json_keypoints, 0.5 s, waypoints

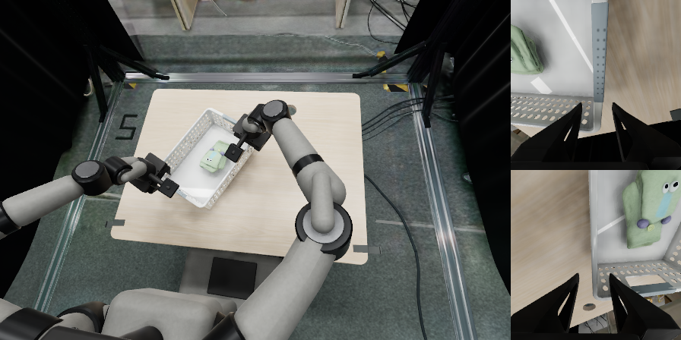R 550 -80 74, 6 11 -99, 45 88 13, 48. L 396 186 71, 10 -5 -99, -89 45 -11, 48. Base. Camera 175 -214 801, 36 14 -92, 14 -99 -10
{"right": {"points": [542.4, -93.7, 192.9, 534.2, -110.7, 69.5, 565.3, -50.3, 78.2]}, "left": {"points": [383.8, 191.8, 190.4, 365.5, 201.2, 67.3, 426.3, 170.6, 75.0]}, "base": [0.0, 0.0, 0.000]}

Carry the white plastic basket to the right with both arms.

{"right": {"points": [541.4, -93.0, 192.3, 544.7, -88.1, 72.0, 553.8, -70.4, 74.6]}, "left": {"points": [384.2, 191.5, 190.4, 387.1, 190.4, 70.1, 404.8, 181.3, 72.2]}}
